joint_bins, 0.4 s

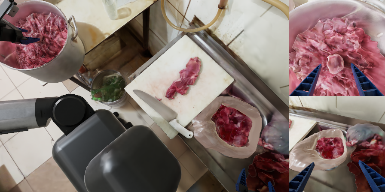R joints 16 -51 -57 -124 88 -78 67, 342 -415 169, 76 29 -58, 38 -93 2, 101. L joints 91 53 80 -85 -48 -74 -40, 16 648 202, 49 12 -86, 26 -97 1, 68. Camera 144 30 830, 12 14 -98, 76 -65 0

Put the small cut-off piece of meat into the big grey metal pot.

128 128 128 128 128 128 128 255 161 131 148 156 159 103 144 173
